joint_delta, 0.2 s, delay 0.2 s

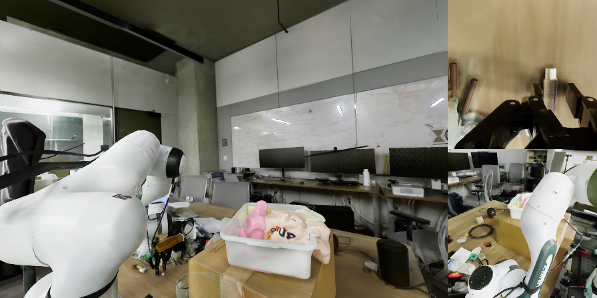R joints 28 58 14 -98 -28 153 -27, 461 435 15, 0 -1 -100, -100 3 0, 30. Camera -99 -391 602, 81 58 1, 58 -81 -5

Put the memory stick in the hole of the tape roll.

R498504502507501499498501
